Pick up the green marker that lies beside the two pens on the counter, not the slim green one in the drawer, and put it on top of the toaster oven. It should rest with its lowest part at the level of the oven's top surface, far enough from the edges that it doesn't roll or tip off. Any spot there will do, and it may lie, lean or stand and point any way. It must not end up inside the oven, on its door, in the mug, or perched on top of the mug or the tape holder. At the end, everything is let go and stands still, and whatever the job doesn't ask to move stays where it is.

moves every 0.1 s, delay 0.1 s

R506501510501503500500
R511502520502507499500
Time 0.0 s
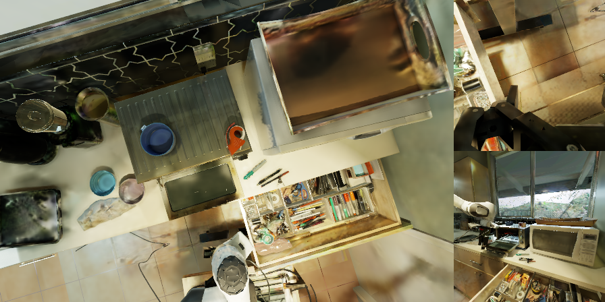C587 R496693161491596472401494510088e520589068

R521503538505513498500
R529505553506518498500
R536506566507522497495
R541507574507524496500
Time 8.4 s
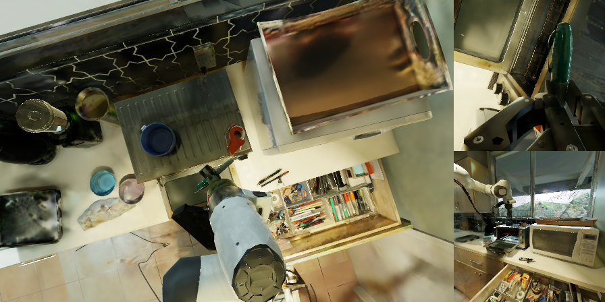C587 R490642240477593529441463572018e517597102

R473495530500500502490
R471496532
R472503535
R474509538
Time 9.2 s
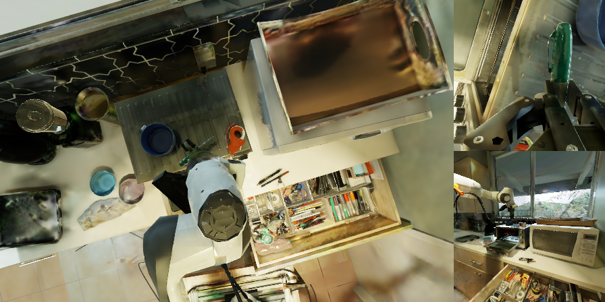C587 R478650257475592531442461571018e512609119

R504518520
R503516515
R501512511
R499508508
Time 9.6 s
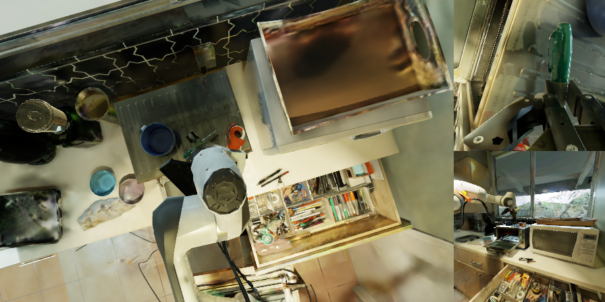C587 R479658262476593529443462573018e512615125

R499503507
R498501505
R498500504
R498500504
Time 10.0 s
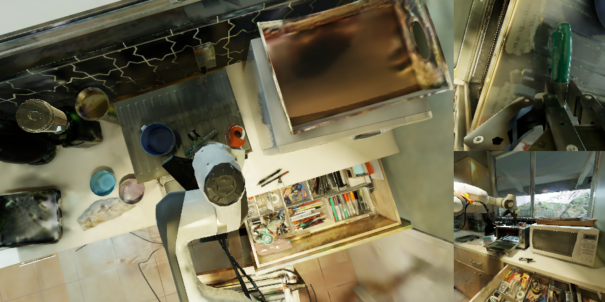C587 R479662264476593529443462573018e512617127

R497501504
R497502503
R497500502
R497497501
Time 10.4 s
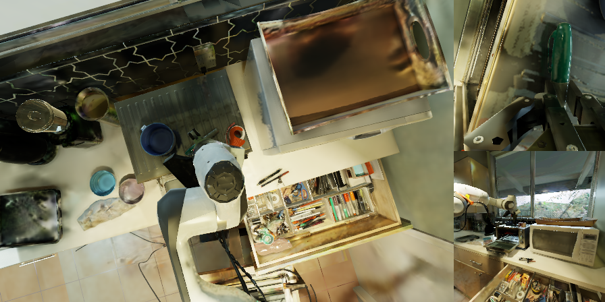C587 R479664265476593529443462573018e511617127

R497496500
R497496500
R497496500
R497496500
R497496500
R498496500
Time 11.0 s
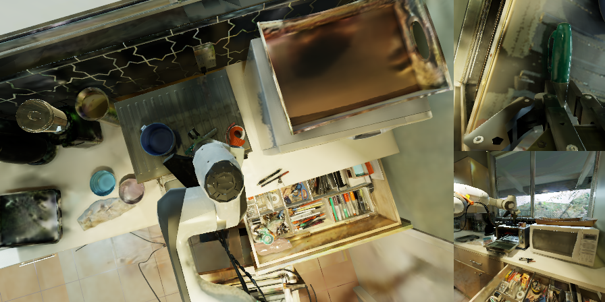C587 R479664265475592529443462573018e511618127

R500496500
R501497500
R502499500
hold
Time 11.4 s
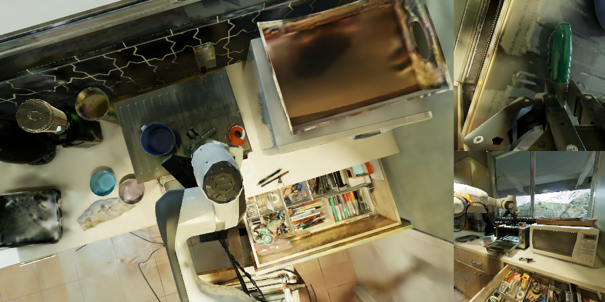C587 R478663266475592530442461571018e511618127

hold
hold
hold
hold
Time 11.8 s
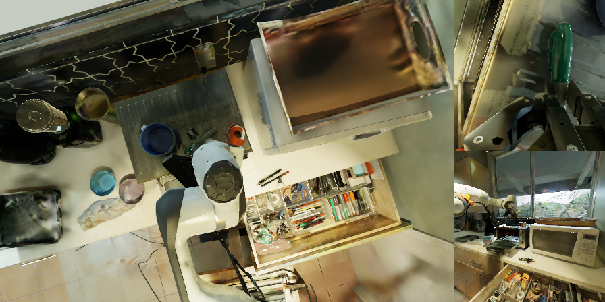C587 R478663266476592530442462571018e511618128

hold
hold
hold
R500499500501500500516
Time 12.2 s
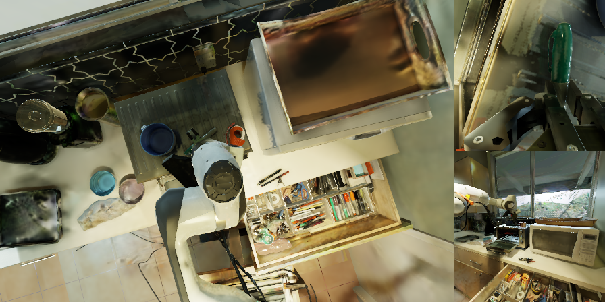C587 R478663265476592529441462572018e511618128

R500498500501500500516
R502491497501500500516
R504485495501500500508
R507474489501500500510
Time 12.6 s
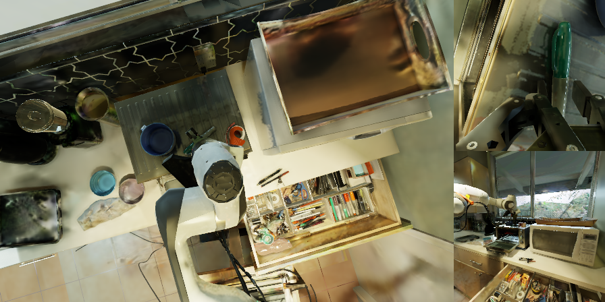C587 R478663266476592530441462571034e511618127

R509466482500500500510
R512457471500500500534
R514451462499500501526
R514454454499500501540
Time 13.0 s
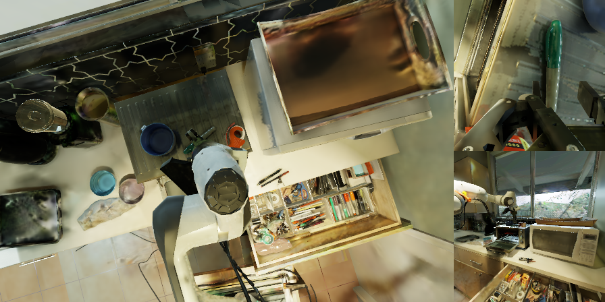C587 R480653263476592531441461571050e512614124

R514460448499500501534
R512472450498500500525
R509482452498500500516
R507494464498500500508
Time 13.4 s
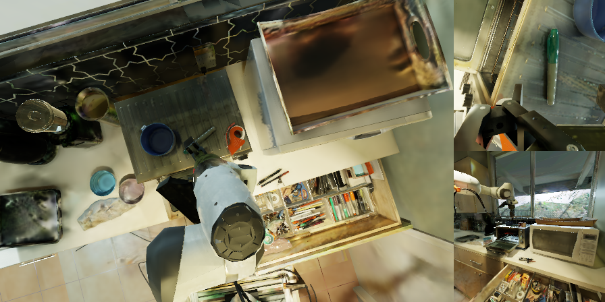C587 R483640253475592531442460571084e514606116

R505502474
R503506483
R502507489
R502505492
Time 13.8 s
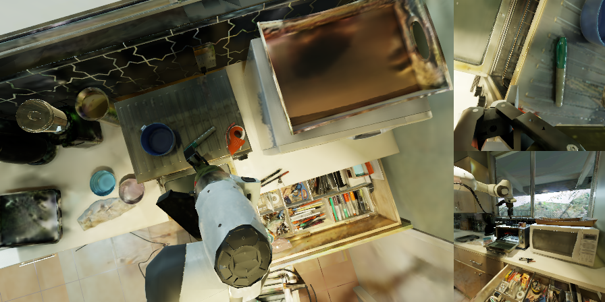C587 R484638247475592530442461572088e515602110

R501503493
R501502494
R501502496
R500503498
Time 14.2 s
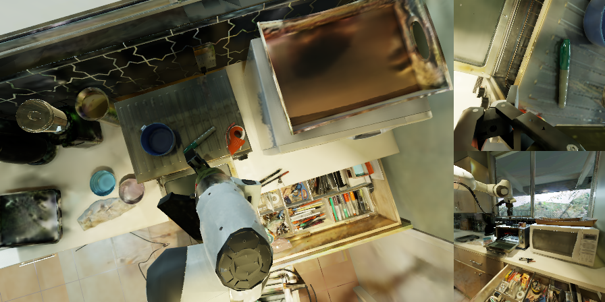C587 R485638245475592530442461572088e515601108

R500503500
R499502501
hold
hold
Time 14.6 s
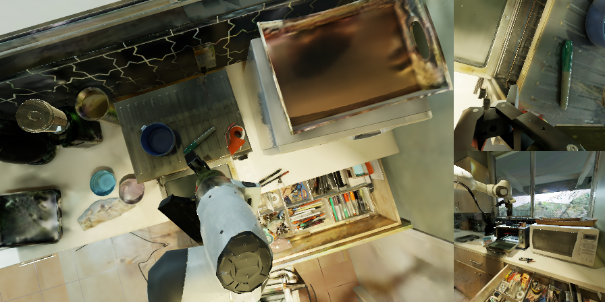C587 R485639245475592530442461572088e515600107

R501499502
R501499502
R501499502
hold
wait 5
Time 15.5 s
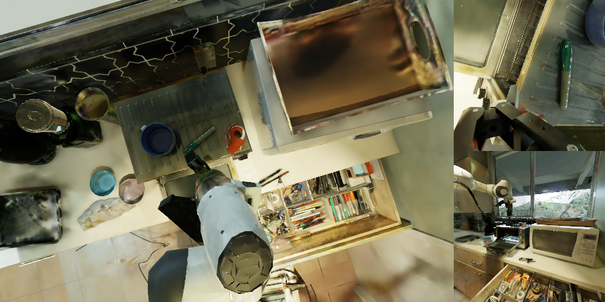C587 R485639245475592530442461572088e515600107

hold
hold
hold
hold
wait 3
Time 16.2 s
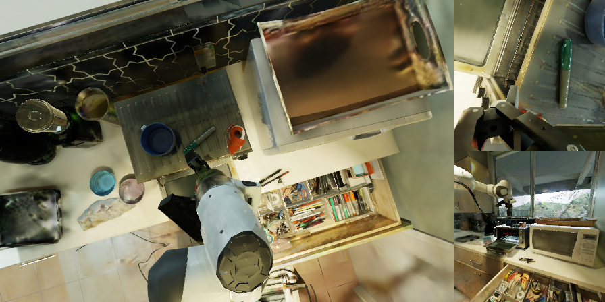C587 R485639245475592530442461571088e515600107

hold
hold
hold
hold
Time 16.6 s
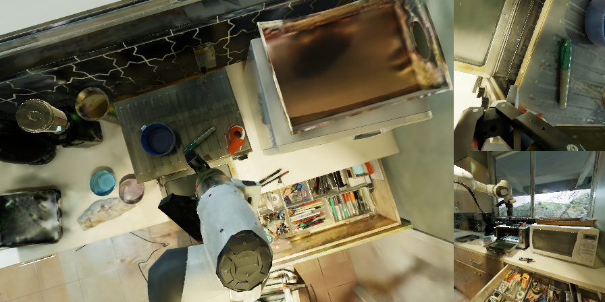C587 R485639245475592530442461571088e515601108

done
